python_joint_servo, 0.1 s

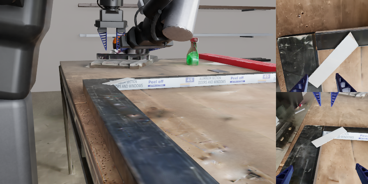R joints -92 -69 99 -104 -5 -41 -22, 320 30 187, -16 94 -29, 99 17 0, 91. L joints -70 95 -48 -125 100 97 -51, 286 315 173, 0 17 -98, 100 -3 0, 41. Camera 114 -859 249, 23 95 -21, 97 -23 0
right.servo_j([-1.605, -1.196, 1.723, -1.820, -0.089, -0.709, -0.386])
right.gripper.move(0.091)
left.servo_j([-1.222, 1.650, -0.830, -2.185, 1.744, 1.686, -0.897])
left.gripper.move(0.041)

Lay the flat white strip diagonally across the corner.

finish()
